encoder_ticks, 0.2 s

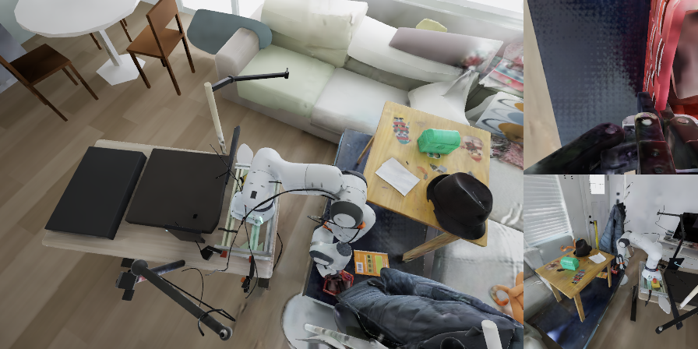R joints -7 66 -17 -126 -2 194 94, 388 -250 73, 1 -25 -97, 97 -23 7, 4. Camera 68 -441 1499, -7 47 -88, 99 15 0
1966,2795,1859,619,2020,4261,3115,4

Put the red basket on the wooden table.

1982,2793,1857,603,2026,4254,3118,0
